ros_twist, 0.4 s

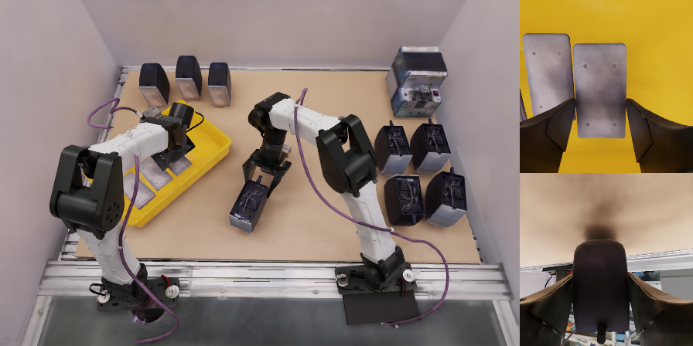R 252 -18 61, -45 23 -87, -47 -88 2, 61. L 388 238 43, 43 39 -81, 66 -75 -1, 60. Camera -117 -5 842, 47 -2 -88, -6 -100 -1

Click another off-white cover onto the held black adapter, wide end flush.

right_twist: {linear: {x: 0.000, y: 0.000, z: 0.000}, angular: {x: 0.00, y: 0.00, z: 0.00}}
right_gripper: {position: 0.040}
left_twist: {linear: {x: -0.127, y: -0.099, z: 0.153}, angular: {x: 0.06, y: 0.04, z: -0.63}}
left_gripper: {position: 0.040}
